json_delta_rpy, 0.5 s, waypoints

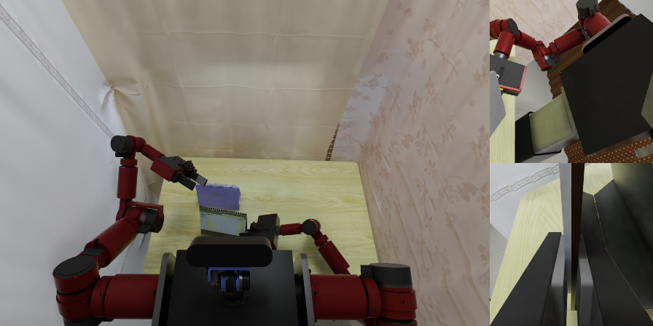R 276 -13 97, 3 92 -39, 92 -17 -34, 4. L 363 144 382, -54 -84 -10, -57 28 78, 78. Camera -97 -36 1229, 54 1 -84, 0 -100 -1

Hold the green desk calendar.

{"right": {"position": {"x": 34.4, "y": -87.1, "z": 133.4}, "rotation": {"roll": 7.3, "pitch": 32.6, "yaw": 1.7}, "grip": 0.00}, "left": {"position": {"x": 0.1, "y": 0.1, "z": -0.2}, "grip": 1.00}}
